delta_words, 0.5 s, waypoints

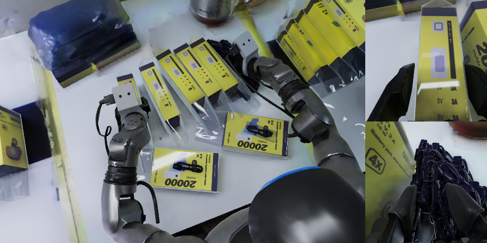R 135 721 440, -57 58 58, 75 9 65, 36. L -140 675 276, -24 65 72, 95 0 32, 54. Camera 762, 0 95 31, 100 0 0

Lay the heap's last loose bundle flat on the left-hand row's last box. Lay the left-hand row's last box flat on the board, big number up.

R left 1 down 2 near 2 ccw 1 close 31 L down 1 close 30
